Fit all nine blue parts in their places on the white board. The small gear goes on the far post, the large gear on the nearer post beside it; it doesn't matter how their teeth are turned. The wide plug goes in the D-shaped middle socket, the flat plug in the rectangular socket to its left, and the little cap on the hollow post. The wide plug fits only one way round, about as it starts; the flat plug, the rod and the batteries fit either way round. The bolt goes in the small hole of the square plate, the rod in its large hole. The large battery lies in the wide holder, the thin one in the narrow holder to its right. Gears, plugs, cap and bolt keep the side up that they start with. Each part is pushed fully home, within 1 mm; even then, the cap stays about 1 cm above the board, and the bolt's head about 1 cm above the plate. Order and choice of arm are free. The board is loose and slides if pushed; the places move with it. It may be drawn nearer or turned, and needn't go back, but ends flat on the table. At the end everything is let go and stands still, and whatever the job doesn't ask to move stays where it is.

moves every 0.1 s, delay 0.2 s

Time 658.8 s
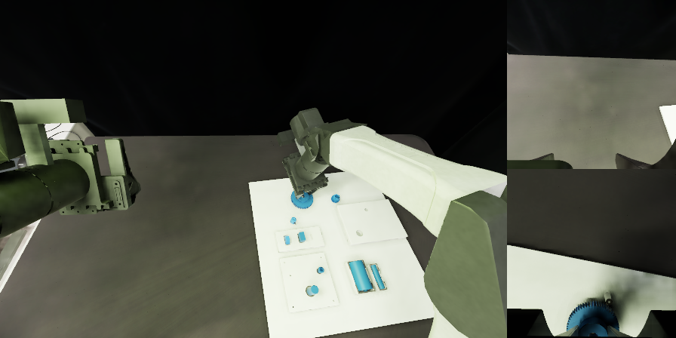C556 R534638317493597524594499533030 L440588295496567574600499506073

R501508499
R501508498
R501508498
R501508498
R501508497
R501507497
R501505497
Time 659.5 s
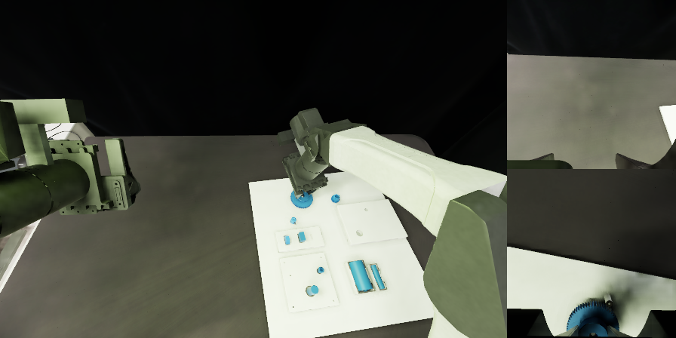C556 R534638318492597525594499533030 L440588295496567574600499506073

R501503498
R501503498
R501503498
R501501499
R500498500
R500498500500500500514
R500498500500500500506
R500497500500500500514
